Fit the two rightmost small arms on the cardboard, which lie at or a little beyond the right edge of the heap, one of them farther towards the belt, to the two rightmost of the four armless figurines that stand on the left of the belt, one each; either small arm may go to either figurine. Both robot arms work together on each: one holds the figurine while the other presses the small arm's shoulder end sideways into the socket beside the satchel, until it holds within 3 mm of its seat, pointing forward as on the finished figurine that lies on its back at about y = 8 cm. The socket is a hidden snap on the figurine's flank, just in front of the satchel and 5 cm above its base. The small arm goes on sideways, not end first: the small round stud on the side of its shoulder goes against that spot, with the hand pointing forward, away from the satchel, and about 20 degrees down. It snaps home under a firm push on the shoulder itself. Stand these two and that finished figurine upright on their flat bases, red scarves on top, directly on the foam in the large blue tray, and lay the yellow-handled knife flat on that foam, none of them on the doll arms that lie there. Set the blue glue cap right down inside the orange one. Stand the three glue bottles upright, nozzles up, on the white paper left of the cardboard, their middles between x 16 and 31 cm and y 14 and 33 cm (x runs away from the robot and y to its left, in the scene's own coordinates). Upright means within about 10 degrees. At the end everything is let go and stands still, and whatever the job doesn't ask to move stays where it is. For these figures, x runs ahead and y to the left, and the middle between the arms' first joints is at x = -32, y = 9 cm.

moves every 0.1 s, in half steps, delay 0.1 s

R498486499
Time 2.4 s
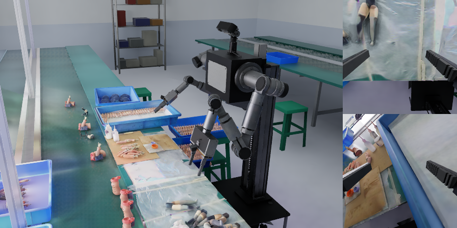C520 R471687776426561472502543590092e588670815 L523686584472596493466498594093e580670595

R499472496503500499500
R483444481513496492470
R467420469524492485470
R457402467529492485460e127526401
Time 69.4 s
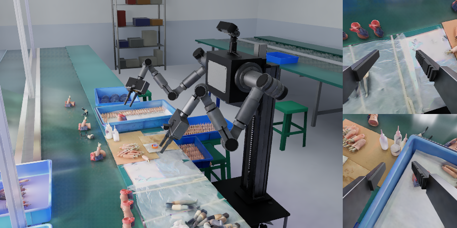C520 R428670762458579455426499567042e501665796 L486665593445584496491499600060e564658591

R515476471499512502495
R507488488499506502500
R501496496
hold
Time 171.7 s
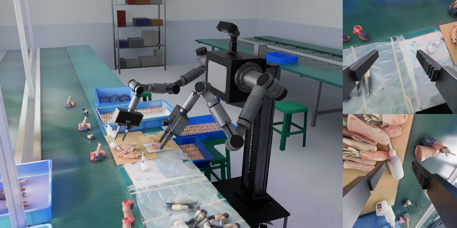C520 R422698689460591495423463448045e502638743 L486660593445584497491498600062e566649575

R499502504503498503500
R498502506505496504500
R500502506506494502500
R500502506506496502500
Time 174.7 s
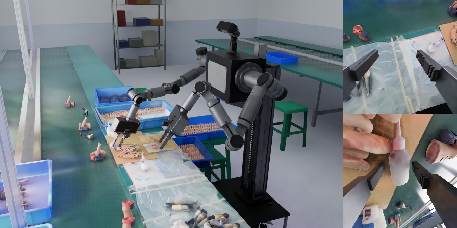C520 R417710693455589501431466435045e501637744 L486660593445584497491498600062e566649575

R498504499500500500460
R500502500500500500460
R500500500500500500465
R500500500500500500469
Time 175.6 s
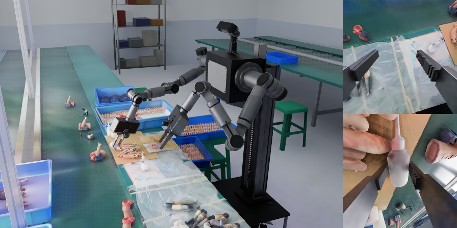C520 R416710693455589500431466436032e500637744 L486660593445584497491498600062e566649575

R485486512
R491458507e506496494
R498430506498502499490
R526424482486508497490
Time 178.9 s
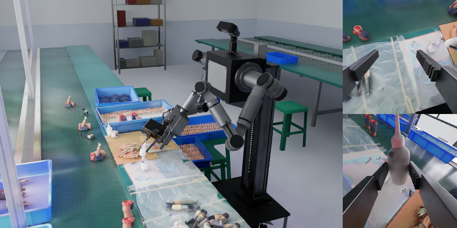C520 R463691644449536422415470543032e550672757 L486660593445584497491498600062e566649575

R543500511468514482490e547512528
R530502511478510486490e535508521
R516500508488506491490e519504511
R508500503495502496490e507502505
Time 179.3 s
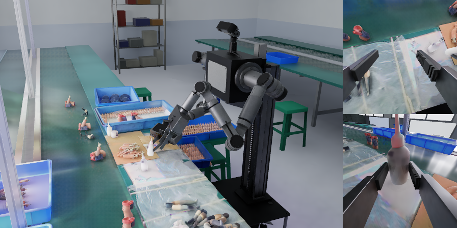C520 R471692646445526421417490554032e559675762 L486660593445584497491498600062e566649575

hold
hold
hold
hold
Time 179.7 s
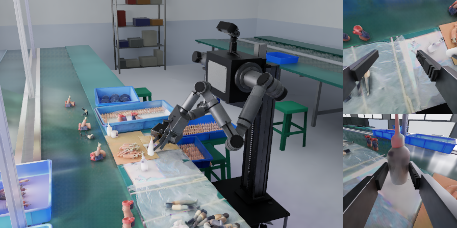C520 R471691646445526421417492555032e559675763 L486660593445584497491498600062e566649575

R500504500
R500508500
R499516502
R499522502
R500526500
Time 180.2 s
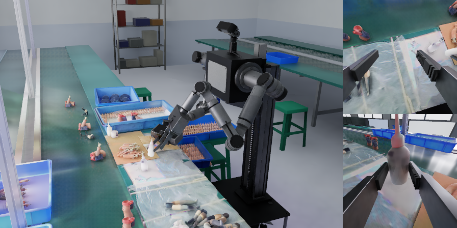C520 R472693646445525421417491555032e558676764 L486660593445584497491498600062e566649575

R500526500
R499524502
R499524502
R499526502
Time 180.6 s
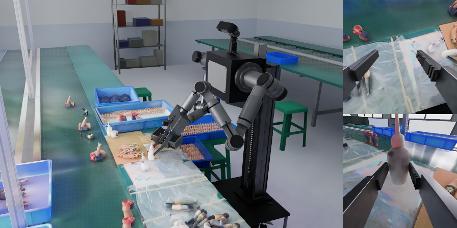C520 R472699646445525421417491555032e555677767 L486660593445584497491498600062e566649575

R499526502
R499524502e492502504
R500524500502502501490e492502504
R500524500
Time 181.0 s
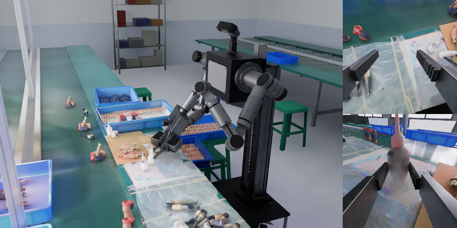C520 R472705647444526421417491555032e552678768 L486660593445584497491498600062e566649575

R500520500
R500512500
R500506500
R500504500500500500519
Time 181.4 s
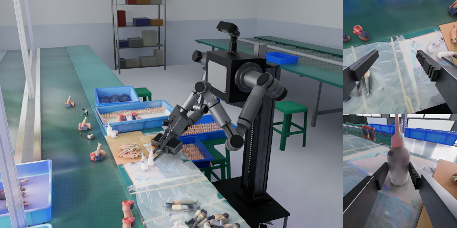C520 R471707646443525422418490556032e550678769 L486660593445584497491498600062e566649575

R500502500500500500519
R499502502501500498516
hold
hold
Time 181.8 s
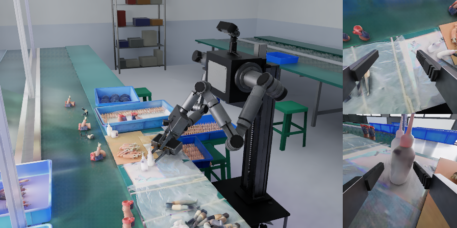C520 R471708647443526422418491556050e550678769 L486660593445584497491498600062e566649575

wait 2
R503498503
R506498506
R510496512
R513494517
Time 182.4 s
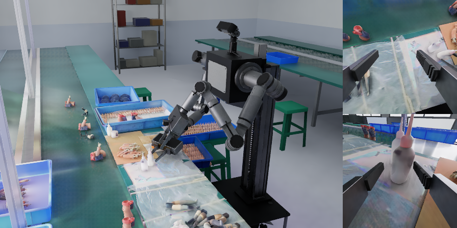C520 R472707647444526422418492556050e552678770 L486660593445584497491498600062e566649575

R513496522
R515496523
R513494522
R511492523
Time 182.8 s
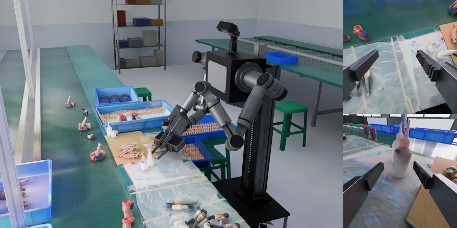C520 R475706652444526422418492556050e557679773 L486660593445584497491498600062e566649575

R493476536509498493500
R476462549516498486500
R459446560522500480490
R451440570528498476490
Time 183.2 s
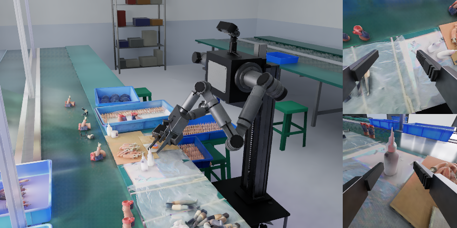C520 R472700661447536423416492554048e562677770 L486660593445584497491498600062e566649575

R444432571526498475489
R444432571528498476492
R445430569528498476490e384466439
R443426569527498478492
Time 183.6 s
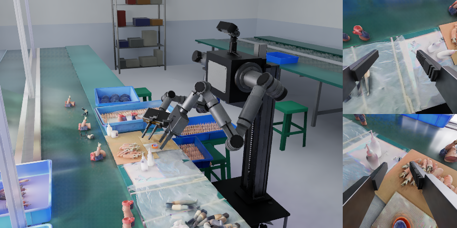C520 R461686676457560433414496551035e552671756 L486660593445584497491498600062e566649575

R456444552521500484493
R468460535512500490495
R488484517506500494500
R496494505
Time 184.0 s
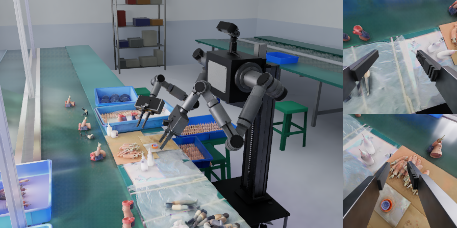C520 R453675685465573441414499551028e532664749 L486660593445584497491498600062e566649575

hold
hold
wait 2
R484512515503498499500e487500508
R439536557507498498500e454502526
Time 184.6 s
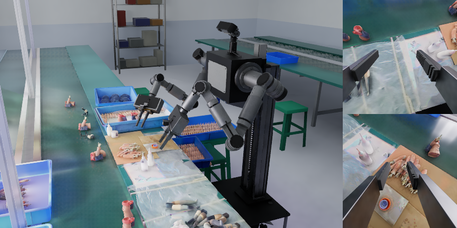C520 R453676685465573441414500550028e529664750 L486660593445584497491498600062e566649575

R387558612512500496500e418502551
R353560660512500496500e390494575
R341538687506502496500e379482592
R348508696496504499500e383468600
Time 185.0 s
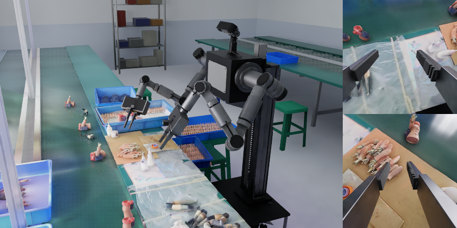C520 R429687711468578446413498549028e513662761 L486660593445584497491498600062e566649575

R369478680489502502500e399462597
R403464644487502506500e425462584
R443468588490502505500e458476553
R477484534e484490520
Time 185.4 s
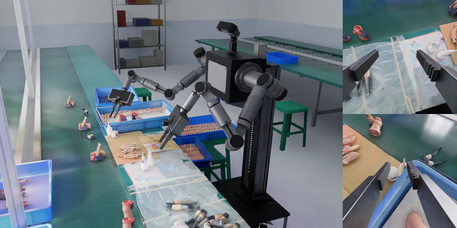C520 R404684745466574442414500551028e495656779 L486660593445584497491498600062e566649575

R496496505
hold
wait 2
R499504497
R498506495501498503500
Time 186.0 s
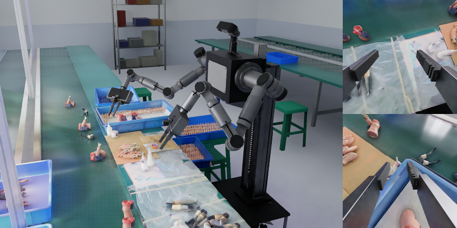C520 R403683747466573441414501551028e493655781 L486660593445584497491498600062e566649575

R497510490
R495514485501498503500
R497510490
R497508490501498503500
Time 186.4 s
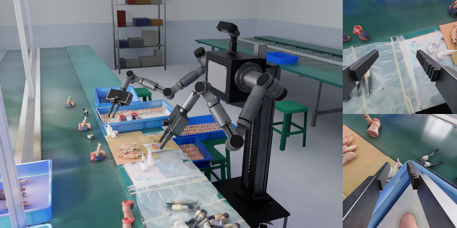C520 R403685745466573441413499549028e493655780 L486660593445584497491498600062e566649575

R496512488
R498512489501498503500
R497510490
R497510490502498501500
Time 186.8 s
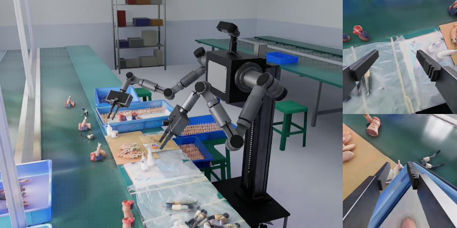C520 R402687743465573441412497548028e494655780 L486660593445584497491498600062e566649575

R496508492
R498506495499498502500
R498506495
R496508494
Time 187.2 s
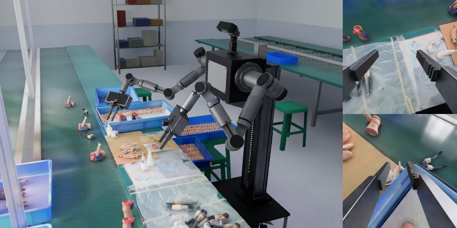C520 R401688741465573441412496547028e494655779 L486660593445584497491498600062e566649575

R498508493
R498506495
R497504497
R497504497
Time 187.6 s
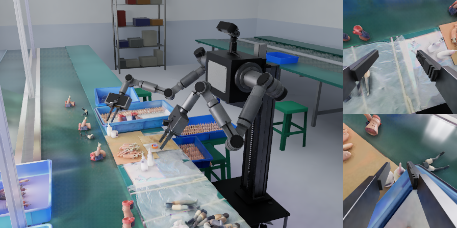C520 R401690740465573441412496547028e494656779 L486660593445584497491498600062e566649575

R499502497
R499504497
R497504497
R498504495
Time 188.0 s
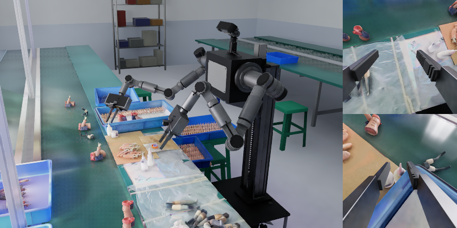C520 R401691739465573441412496547028e494656779 L486660593445584497491498600062e566649575

R498504495
R497504497
R497504497
R499504497
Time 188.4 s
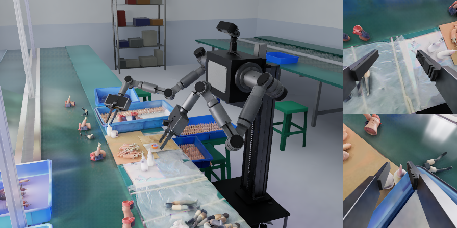C520 R400692738465573441412496547028e494655779 L486660593445584497491498600062e566649575

R499504497
R499504497
R498502499502500501473
R500500500502500501473
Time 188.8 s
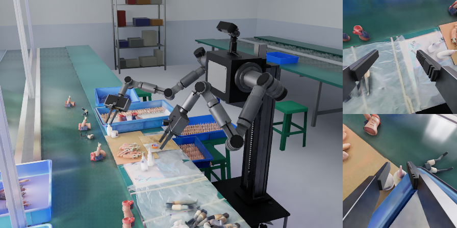C520 R400692738465573441412496547023e494655778 L486660593445584497491498600062e566649575

R500500500500500500483
hold
hold
hold
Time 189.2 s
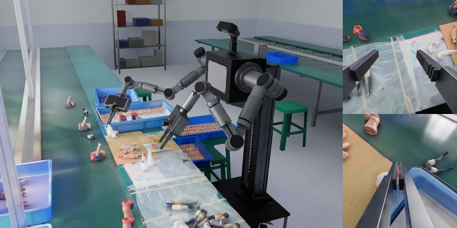C520 R400693738465573441412496547003e494655778 L486660593445584497491498600062e566649575

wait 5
R497500497
R496500494
R492496487
R490494481
R493484478
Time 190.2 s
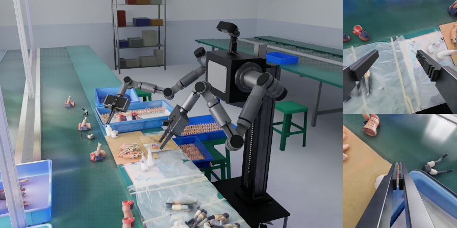C520 R398692736465573441412495546003e493654778 L486660593445584497491498600062e566649575

R495476479
R498440482
R500406487
R501420492
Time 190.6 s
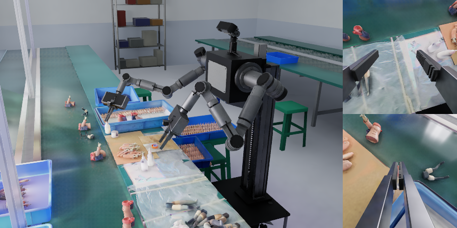C520 R397683732465573441412495547003e491651775 L486660593445584497491498600062e566649575

R500450494
R501478498
R500494500
hold
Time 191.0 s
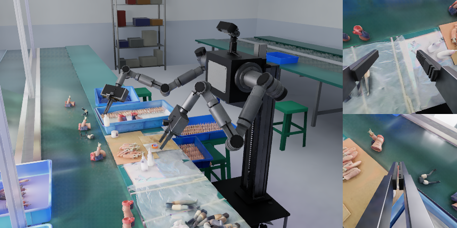C520 R397673731465573441412495547003e488646773 L486660593445584497491498600062e566649575

hold
R506504470499498497498e500496489
R526514392500496494498e513494458
R559524300503492492498e533492420
R597522231502488494498e552488391
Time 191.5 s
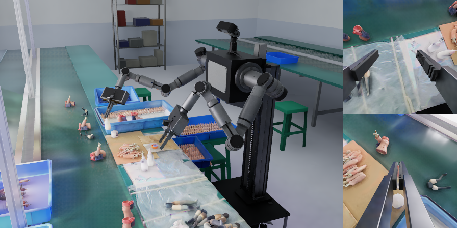C520 R401676716468574441411498545003e491646767 L486660593445584497491498600062e566649575

R638516201501488498498e570484383
R669504208499486504498e581482389
R677494245497486508498e582480404
R655488305495488507498e569480427
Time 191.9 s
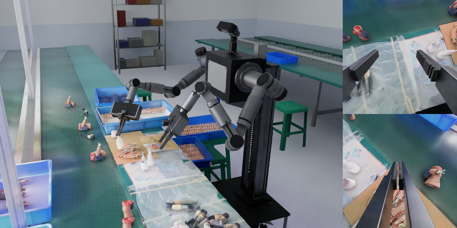C520 R432679656474574438407499537003e504643745 L486660593445584497491498600062e566649575

R604488382496492505498e545486457
R541494457e518494485
R506498494
hold
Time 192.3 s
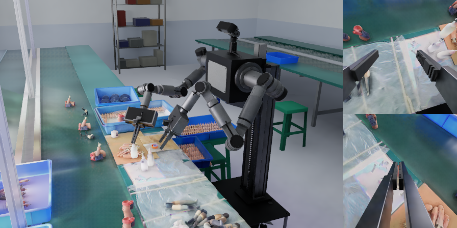C520 R449678635475573436406497533003e513641737 L486660593445584497491498600062e566649575

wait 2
R500504500
R500508500
R500516500
R500522500
R500526500
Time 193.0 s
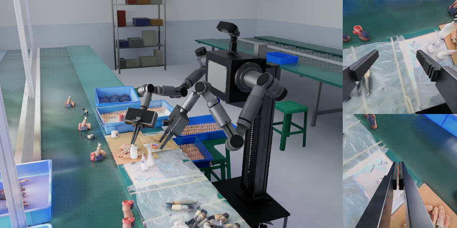C520 R449679635475572436406497534003e513641737 L486660593445584497491498600062e566649575

R500524500
R500524500
R500524500
R500526500
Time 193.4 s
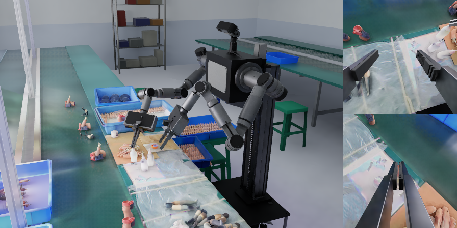C520 R449685635475572436406497534003e514643738 L486660593445584497491498600062e566649575

R500526500
R500524500
R500524500
R500522500
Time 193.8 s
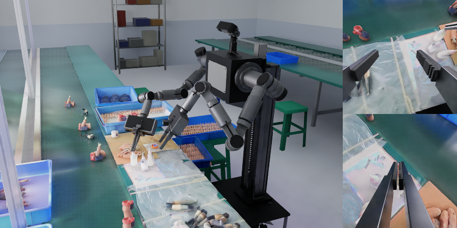C520 R449690635475572436406497534003e514644738 L486660593445584497491498600062e566649575

R500520500
R500512500
R500508500
R500504500502500501522
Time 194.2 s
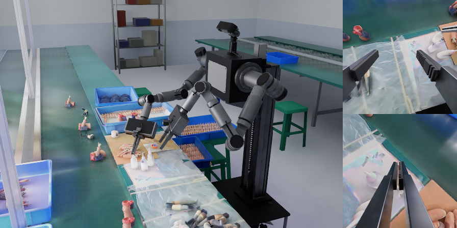C520 R449693635474572436406497534003e514645739 L486660593445584497491498600062e566649575

R500500500502500501522
R500500500500498500515
hold
hold
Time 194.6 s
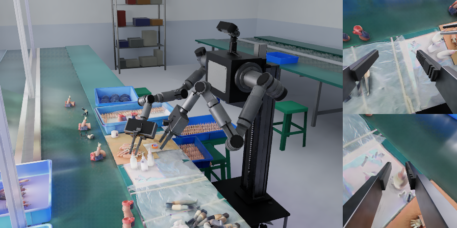C520 R449694635475573436406496533024e514645739 L486660593445584497491498600062e566649575

hold
hold
R503490510
R508478518
R513452528497506501507
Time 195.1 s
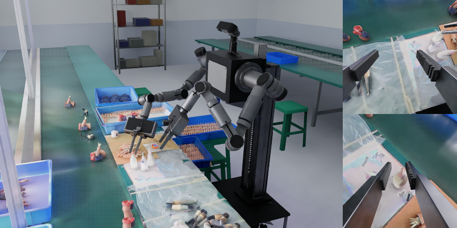C520 R449692636474572436406496533024e515646739 L486660593445584497491498600062e566649575

R515428535495510502507
R509440522492508504510
R504464506493508502507
R502486501
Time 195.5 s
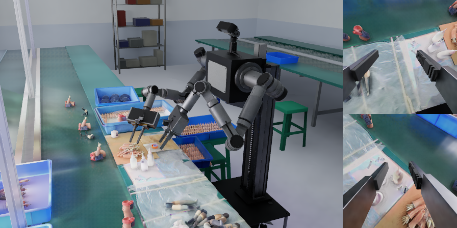C520 R450680642469569435408496539036e520650740 L486660593445584497491498600062e566649575

R500496500
hold
hold
R490500503499502502500e496504505
R462502510495508507500e482512519
